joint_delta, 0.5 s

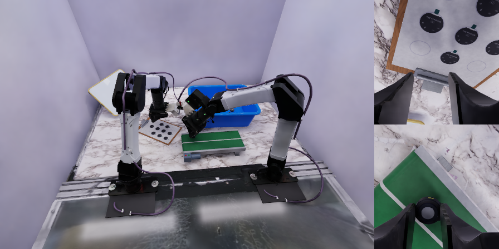R joints 57 98 68 -25 3 6, 223 34 82, 34 44 -83, 77 -64 -2, 29. L joints -17 114 88 -59 1 83, 382 228 55, 6 -3 -100, -98 17 -6, 40. Camera -386 112 710, 73 -6 -68, -8 -100 0

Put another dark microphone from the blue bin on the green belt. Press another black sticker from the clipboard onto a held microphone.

R497506482526509496487 L513507476483492508501
